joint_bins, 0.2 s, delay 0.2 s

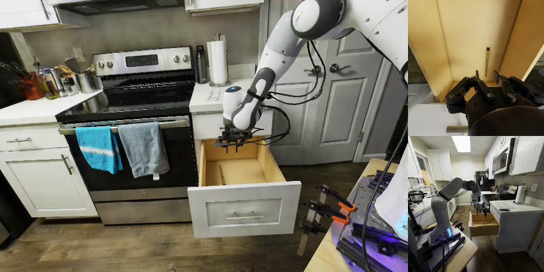R joints -12 50 5 -104 -27 161 58, 654 -72 -219, 14 -11 -98, 65 76 1, 45. Camera 59 607 321, 69 -58 -44, -67 -74 -7

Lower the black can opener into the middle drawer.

118 104 133 114 136 119 119 163
